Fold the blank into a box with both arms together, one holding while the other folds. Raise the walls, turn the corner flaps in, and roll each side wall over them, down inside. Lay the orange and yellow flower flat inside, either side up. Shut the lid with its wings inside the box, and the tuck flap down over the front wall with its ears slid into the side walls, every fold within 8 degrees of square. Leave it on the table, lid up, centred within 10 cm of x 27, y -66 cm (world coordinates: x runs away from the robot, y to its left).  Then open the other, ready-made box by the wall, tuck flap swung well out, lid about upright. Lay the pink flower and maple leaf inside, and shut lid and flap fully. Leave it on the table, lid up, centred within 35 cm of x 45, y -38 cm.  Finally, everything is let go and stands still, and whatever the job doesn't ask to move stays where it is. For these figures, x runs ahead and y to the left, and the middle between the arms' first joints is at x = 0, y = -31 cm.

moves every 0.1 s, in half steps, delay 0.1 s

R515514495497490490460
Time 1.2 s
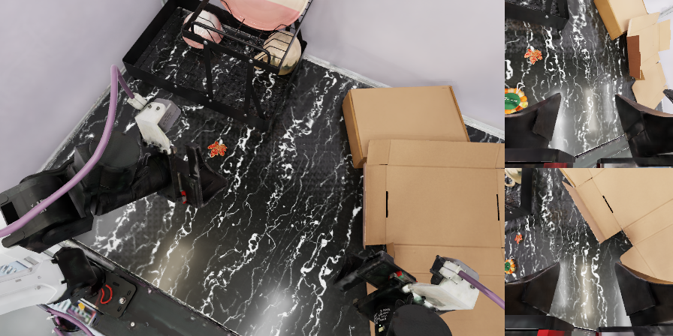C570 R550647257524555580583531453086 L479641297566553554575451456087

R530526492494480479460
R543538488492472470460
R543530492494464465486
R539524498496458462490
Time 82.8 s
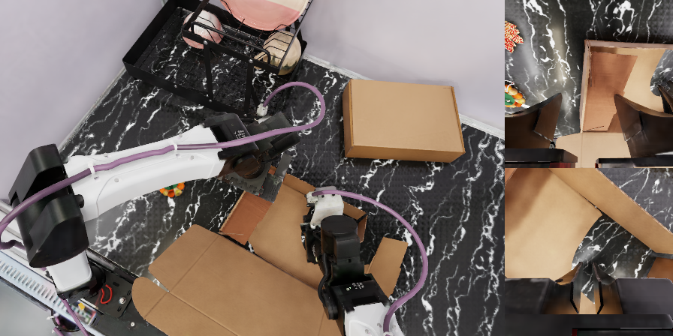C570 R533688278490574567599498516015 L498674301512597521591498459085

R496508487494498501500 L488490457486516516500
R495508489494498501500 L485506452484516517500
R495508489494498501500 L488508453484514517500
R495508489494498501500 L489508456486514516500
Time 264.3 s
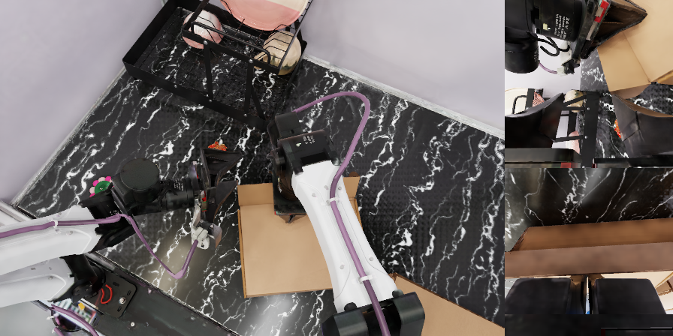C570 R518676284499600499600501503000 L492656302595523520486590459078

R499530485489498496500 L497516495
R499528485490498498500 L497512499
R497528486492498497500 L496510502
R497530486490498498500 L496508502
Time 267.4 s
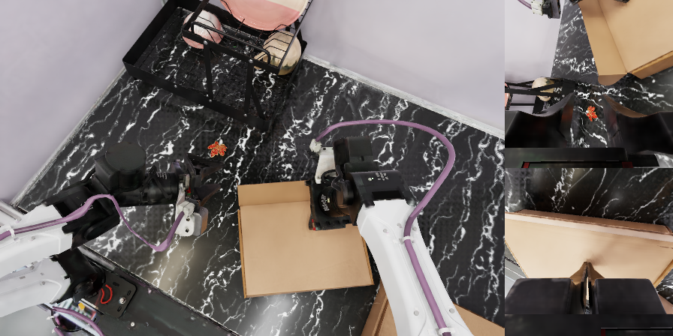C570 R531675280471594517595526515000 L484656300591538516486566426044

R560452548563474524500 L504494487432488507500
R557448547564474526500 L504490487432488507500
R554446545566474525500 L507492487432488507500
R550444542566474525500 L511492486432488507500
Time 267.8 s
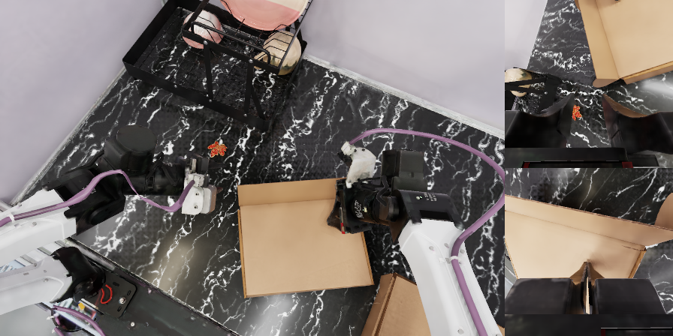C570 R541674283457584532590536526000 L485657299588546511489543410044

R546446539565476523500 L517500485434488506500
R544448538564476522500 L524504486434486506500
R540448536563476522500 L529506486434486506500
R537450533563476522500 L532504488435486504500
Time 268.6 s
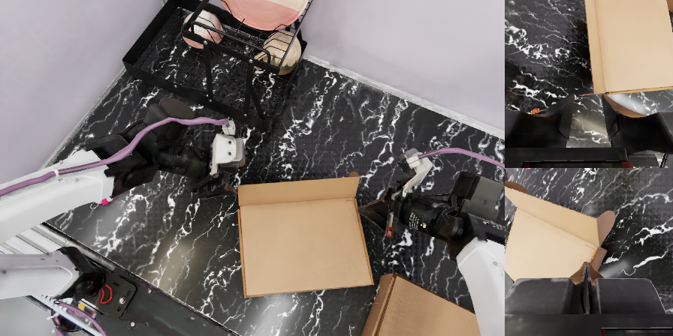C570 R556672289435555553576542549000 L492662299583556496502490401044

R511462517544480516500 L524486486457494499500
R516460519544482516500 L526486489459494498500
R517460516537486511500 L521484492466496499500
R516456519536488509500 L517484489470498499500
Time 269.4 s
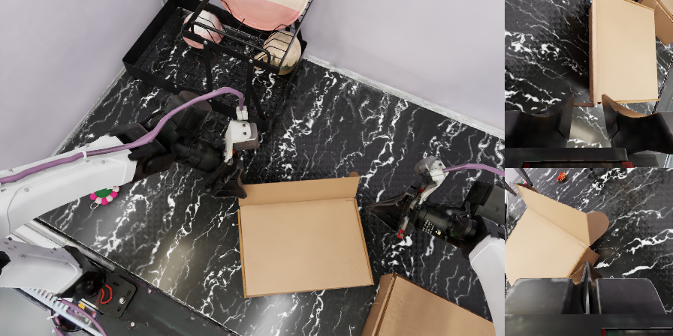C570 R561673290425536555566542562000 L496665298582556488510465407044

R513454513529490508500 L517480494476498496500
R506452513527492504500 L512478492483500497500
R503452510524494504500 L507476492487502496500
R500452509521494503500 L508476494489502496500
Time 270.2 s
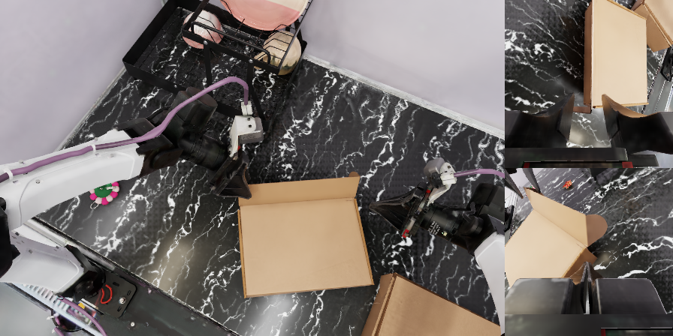C570 R562672291422528555562540567000 L498664298582554483511456411044

R504468507513498498500 L499496498
R499480503506500499500
R500486500 L498504501
R500492500
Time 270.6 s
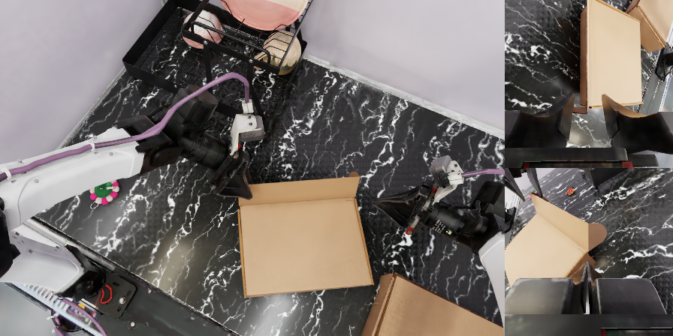C570 R563668292421525556561536570000 L499663297582554481510453412044

hold
R499506498
R499510498
R498510496
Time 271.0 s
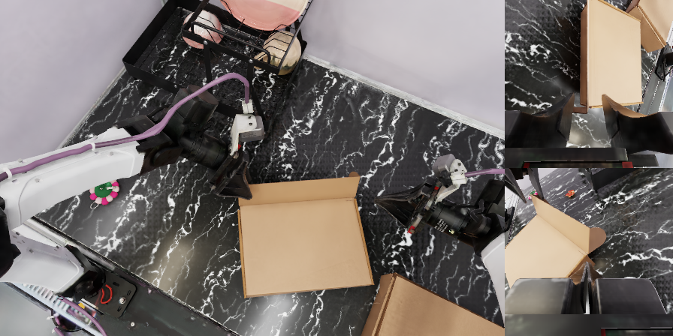C570 R563666292421524557562534571000 L498663297582554481510453412044

R498510496
R498510496
R498510496
R498510496
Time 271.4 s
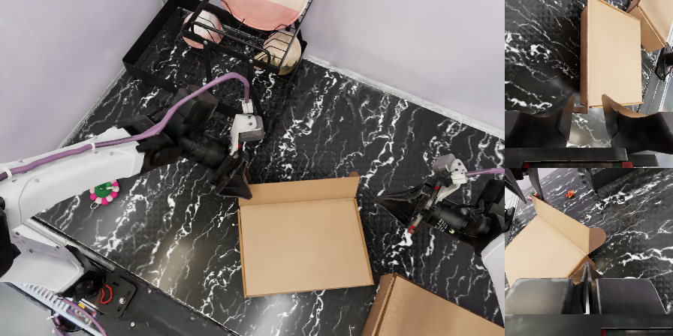C570 R563666292421524557562534571000 L498663297582554481510453412044

R498508496
R499506498
R500504500
R500504500
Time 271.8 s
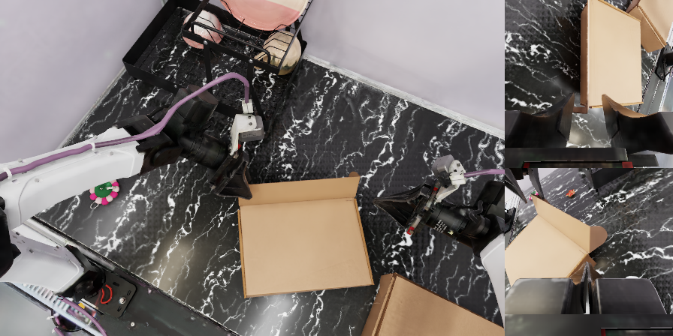C570 R563667292421524557562536570000 L498663297582554481510453412044

R500504500
L515508499
L526516498
L534520496
L529516495
L528508493
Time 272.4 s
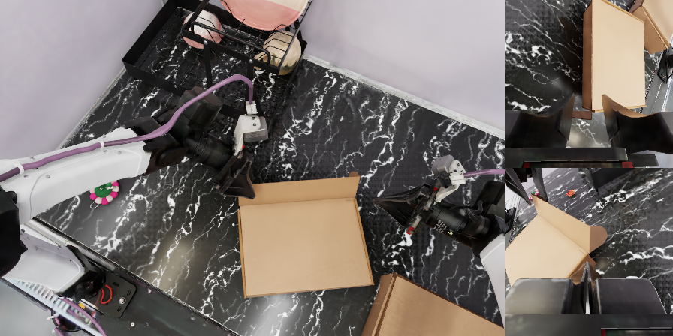C570 R563667292421524557562536570000 L501666298582554482511453412044

L525504496
L525506496
L525508496
L525508496
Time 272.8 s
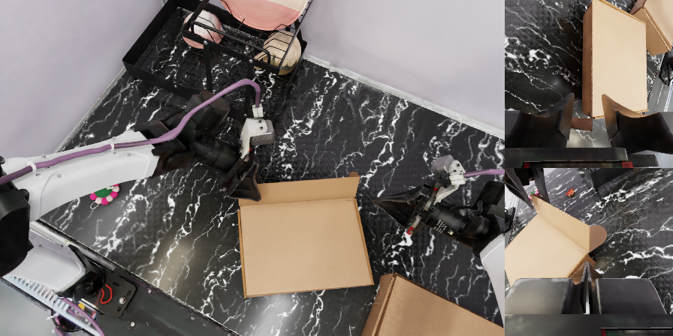C570 R563667292421525557562535570000 L504668297582554482511453412044

L525506496
L523502497
L519500497
L514496497
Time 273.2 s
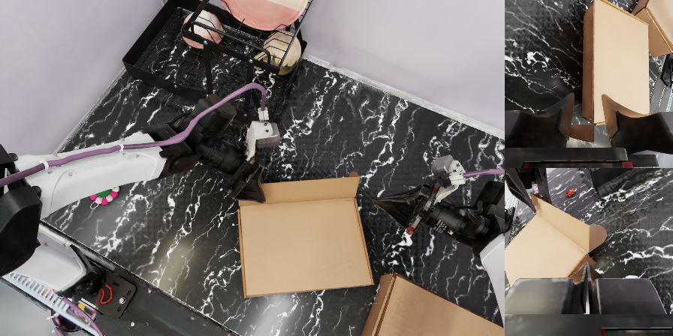C570 R563667292421525557562535570000 L506669297582554482511453412044

L510494497
L510494497
L509496496
L509496496
L507496496
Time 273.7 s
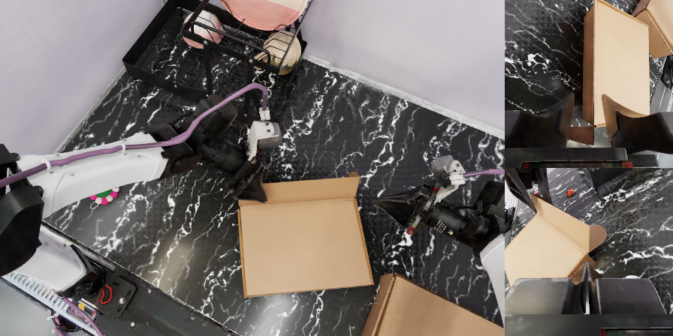C570 R563667292421525557562535570000 L506669297582554482511453412044

L504496498
hold
hold
L500498500500502500460
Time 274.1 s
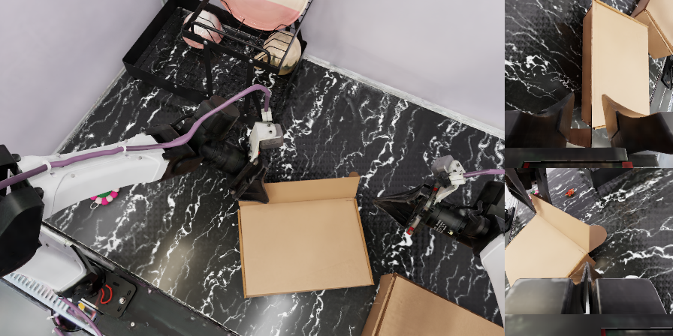C570 R563667292421525557562535570000 L507669297582554482511454412044

L500498500500502500460
L500498500500502500469
L496506502
L495510503
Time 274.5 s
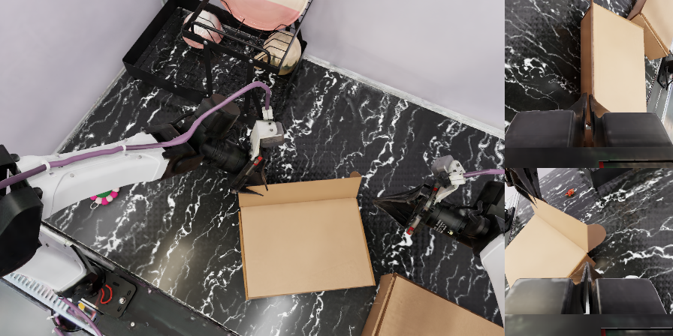C570 R563667292421525557562535570000 L508667296583552481510452413004

L493512504
L493512504
L493512504
L495512503
L495512503
L495512503
L495512503
L495478498511500504498
L496446493517500503498
L496416484522500504498
L498394474525498505498
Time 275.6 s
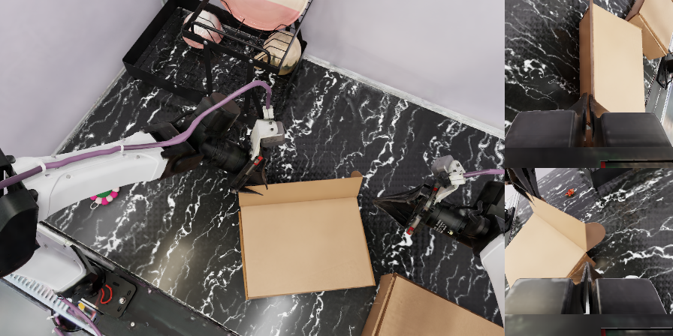C570 R563667292421525557562535570000 L508665296583553481509455411003

L499386462524498504498
L499386453521496503499
L500388442518496500499
L500386433515494499499
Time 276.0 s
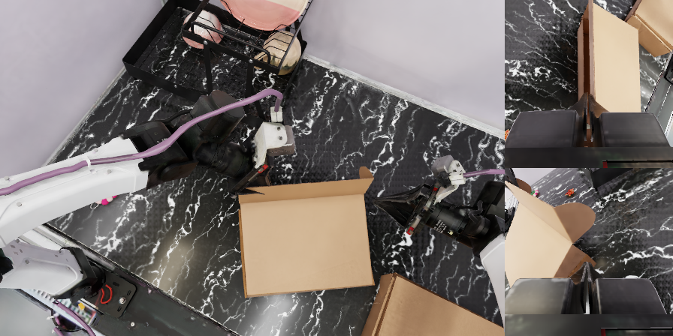C570 R563667292421525557562535570000 L508651291580560492509476403002

L504386422514494497499
L505384415513494496499
L505406437504494494499
L501430462496492491499
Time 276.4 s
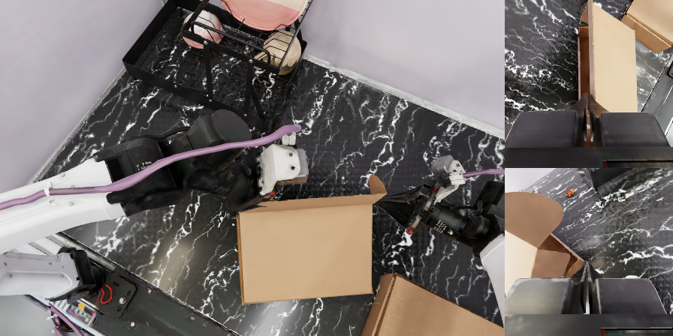C570 R563667292421525557562535570000 L510639280578563500507491401002

L500454482487490491499
L500462487484490490499
L501460484483492488499
L503460483482494487499
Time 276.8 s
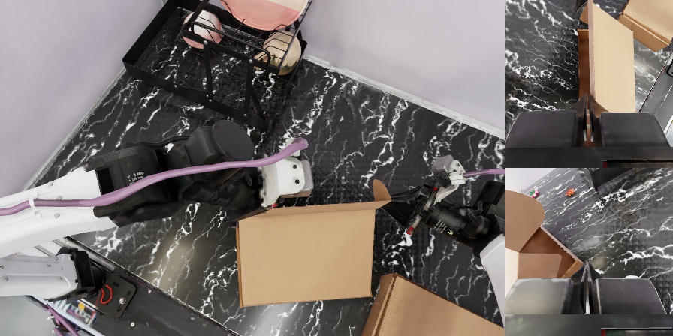C570 R563667292421525557562535570000 L509639280577564502508493401002

L504460482482494487499
L506462486485494487499
L508468489486496489499
L509480491489496492499
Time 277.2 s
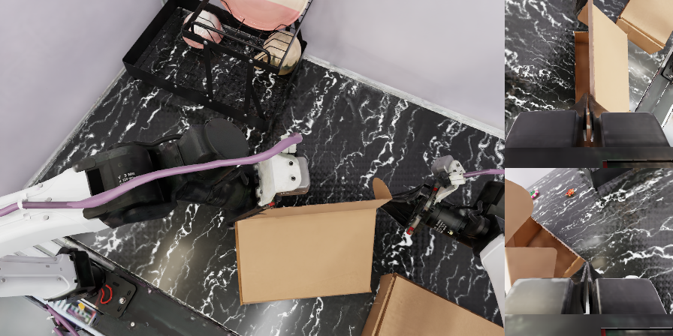C570 R563667292421525557562535570000 L509635279578562501509490401002

L506492495491498496499
L504500498
L504500500
L504500503
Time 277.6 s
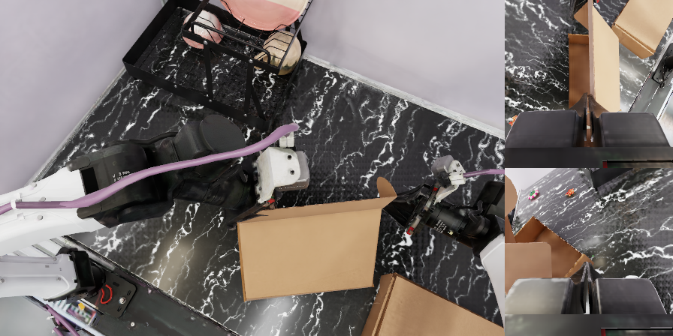C570 R563667292421525557562535570000 L509633278580561499511485402002

L504500503
L504502503
L504502503
L504502503
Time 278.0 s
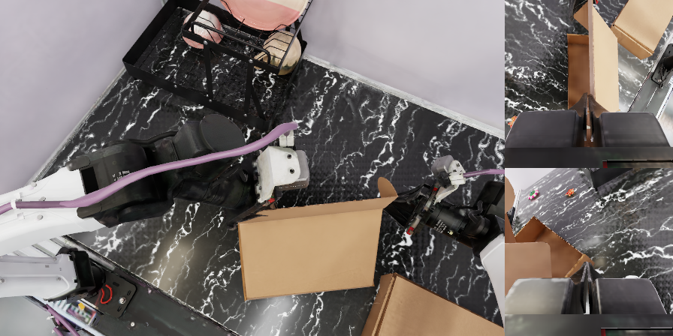C570 R563667292421525557562535570000 L509633278580560499511484402002

L501504502
L501504502
L501506502
L500506500
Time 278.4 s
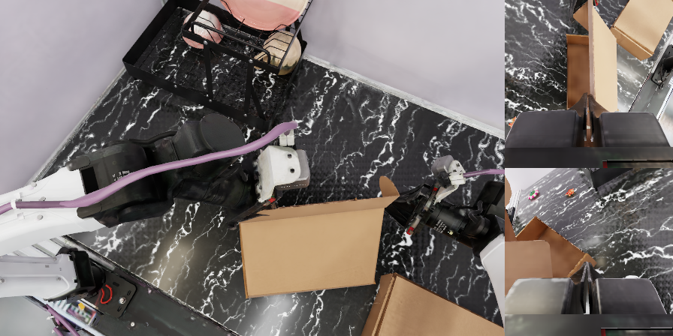C570 R563667292421525557562535570000 L510633278580559499510485402002

L500506500
L498506501
L498506501
R472500498 L498506501
R450498498500498500500 L498506501
R436494498 L498506501
R449472510508498494500 L498506501
R475466517513498491500 L498506501
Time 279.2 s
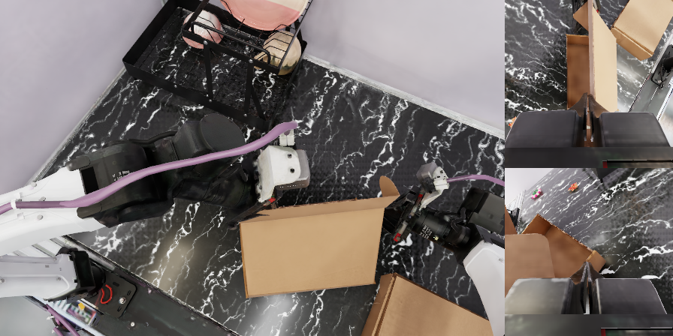C570 R557672289420525555560541568000 L510633278580559499510485402002

R493478517512500492500 L500504500
R502500513508502494500 L500504500
R500512509506502495500 L500504500
R498520505 L500504500
